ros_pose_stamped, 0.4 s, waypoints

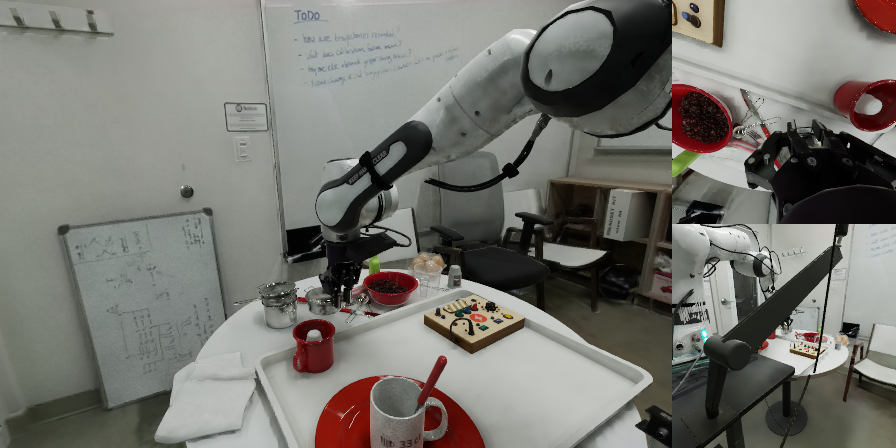R 759 152 93, 3 2 -100, -31 95 1, 31. Camera 119 489 480, 86 -44 -26, -47 -88 -4
pose: {position: {x: 0.7585, y: 0.1519, z: 0.0934}, orientation: {x: -0.158, y: 0.987, z: 0.006, w: 0.015}}
gripper: {position: 0.0314}

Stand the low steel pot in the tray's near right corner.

pose: {position: {x: 0.7524, y: 0.1491, z: 0.0980}, orientation: {x: -0.154, y: 0.988, z: 0.001, w: 0.020}}
gripper: {position: 0.0008}
